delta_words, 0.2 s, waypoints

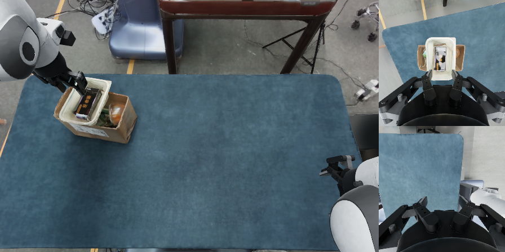R 329 546 60, 1 100 1, 2 1 -100, 85. L -344 571 359, 0 100 0, 98 0 -19, 54. Camera 867, 0 92 39, 100 0 0

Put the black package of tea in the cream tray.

R right 0 L right 1 up 12 near 11 tipaway 0 close 1
